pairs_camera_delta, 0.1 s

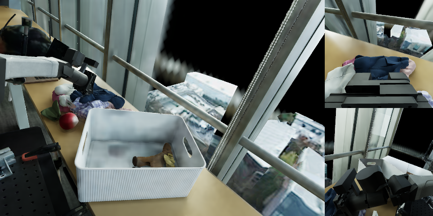R -359 -69 854, 18 17 97, 90 37 -24, 11. Camera 537, 23 -85 -48

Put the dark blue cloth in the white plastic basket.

position x=+7 y=-31 z=-22 rotation rx=+2.4 ry=+0.5 rz=-0.1 grip=-11
